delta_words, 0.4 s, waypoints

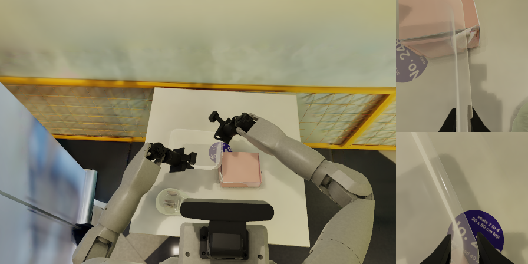R 68 1215 621, -50 84 19, 51 12 85, 23. L -47 1216 472, 66 76 -1, -13 10 -99, 10. Camera 1391, -1 89 46, 100 2 0

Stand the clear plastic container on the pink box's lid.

R right 145 up 5 near 65 cw 20 close 23 L right 100 up 7 near 15 tipaway 1 cw 20 close 10
